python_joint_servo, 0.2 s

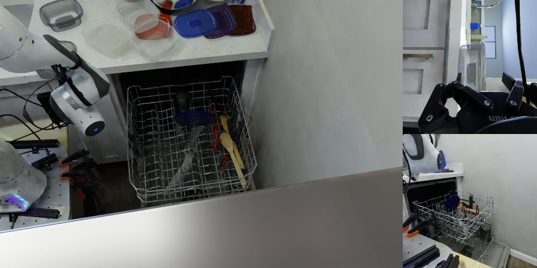R joints -7 0 27 -165 87 94 -74, 172 337 60, -37 93 -8, -2 8 100, 88. Camera 481 -606 903, 14 54 -83, 97 -25 0
arm.servo_j([-0.129, 0.005, 0.466, -2.872, 1.514, 1.635, -1.296])
arm.gripper.move(0.088)

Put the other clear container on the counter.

arm.servo_j([-0.080, -0.106, 0.521, -2.896, 1.611, 1.622, -1.233])
